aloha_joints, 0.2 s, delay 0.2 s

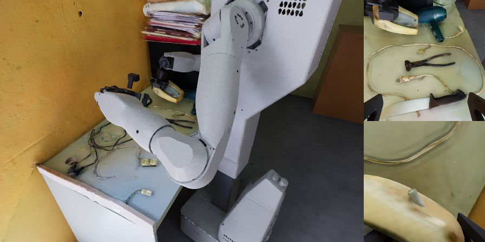R joints -29 -25 50 97 59 -20 80, 572 -30 125, 31 8 -95, 83 46 32, 63. L joints -37 49 25 -121 26 10 74, 332 302 281, 15 -87 -47, -98 -17 1, 89. Camera -353 864 770, 52 -64 -57, -78 -63 0
[-0.647, 0.858, 0.445, -2.115, 0.459, 0.179, 1.295, 0.99, -0.509, -0.443, 0.866, 1.689, 1.038, -0.344, 1.401, 0.70]

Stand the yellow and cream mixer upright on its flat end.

[-0.647, 0.858, 0.445, -2.115, 0.459, 0.179, 1.295, 0.99, -0.381, -0.558, 0.878, 1.943, 1.303, -0.557, 1.111, 0.33]
